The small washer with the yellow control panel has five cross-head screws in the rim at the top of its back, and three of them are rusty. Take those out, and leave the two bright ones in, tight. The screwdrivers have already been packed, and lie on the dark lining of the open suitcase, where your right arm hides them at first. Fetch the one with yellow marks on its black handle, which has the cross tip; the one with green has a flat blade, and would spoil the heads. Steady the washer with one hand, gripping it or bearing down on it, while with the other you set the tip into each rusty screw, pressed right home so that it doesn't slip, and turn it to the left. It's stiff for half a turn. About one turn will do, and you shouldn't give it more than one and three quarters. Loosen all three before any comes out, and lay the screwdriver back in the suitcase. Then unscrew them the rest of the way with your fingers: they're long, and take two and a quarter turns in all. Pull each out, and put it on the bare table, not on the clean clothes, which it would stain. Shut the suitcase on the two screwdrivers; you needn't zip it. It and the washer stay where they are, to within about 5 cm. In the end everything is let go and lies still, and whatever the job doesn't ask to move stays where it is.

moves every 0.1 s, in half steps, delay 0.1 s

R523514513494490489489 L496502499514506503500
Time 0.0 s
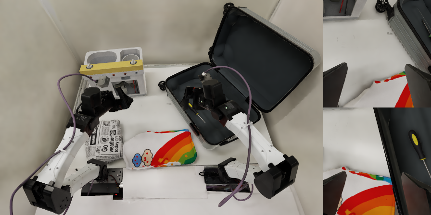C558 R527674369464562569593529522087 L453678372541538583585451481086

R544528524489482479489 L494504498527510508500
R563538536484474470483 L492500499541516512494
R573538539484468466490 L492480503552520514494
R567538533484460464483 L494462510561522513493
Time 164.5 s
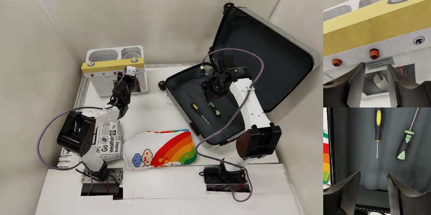C558 R553679376477591535581498559042 L444686421501501600589545498031

L493474508495498694500
L494462509497500692500
L497458507499500693500
L500462504497500692500
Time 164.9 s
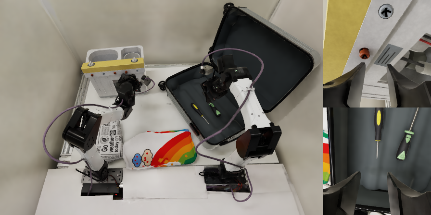C558 R553679376477591535581498559042 L440684422500507600530595493031

L502470507497500665500
L503478508496500636500
L504486506498500592500
L503488503500500556500
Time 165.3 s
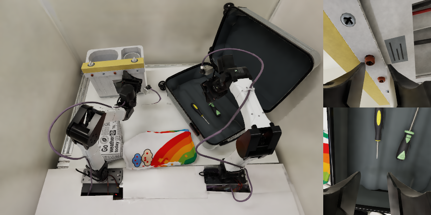C558 R553679376477591535581498559042 L441678423497508600466594492031

L502490501501500530500
L500494500500500517500
L499498502499500513500
L499500502498500510500
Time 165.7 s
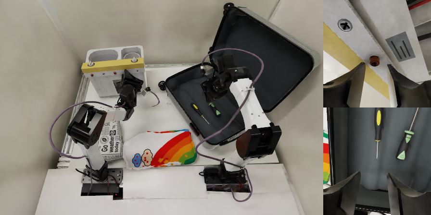C558 R553679376477591535581498559042 L441676423497506600457590493031

L499502502499500508500
hold
L497504501
hold
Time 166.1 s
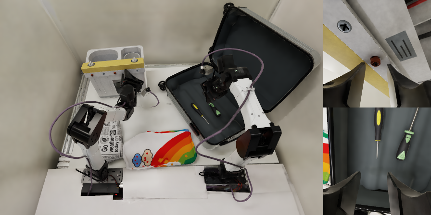C558 R553679376477591535581498559042 L441676423496506600453588493031

hold
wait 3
L497500501
L492502503499498497500
L492502503
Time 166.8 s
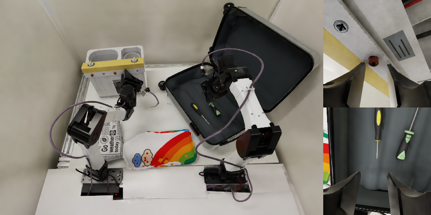C558 R553679376477591535581498559042 L441676423496507600453588492031

L495500502
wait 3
L504500501
L507500503501502498500
L507500503
L507500503
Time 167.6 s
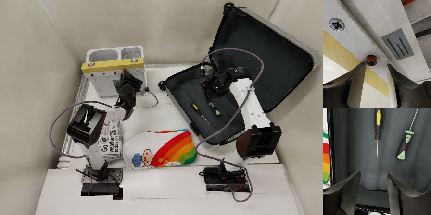C558 R553679376477591535581498559042 L440677424495507600453588492031

L507496503
L507494503
L506492502
L506492502
L506492502
L504492501
L504492501
L501492503
L501492503
L501492503
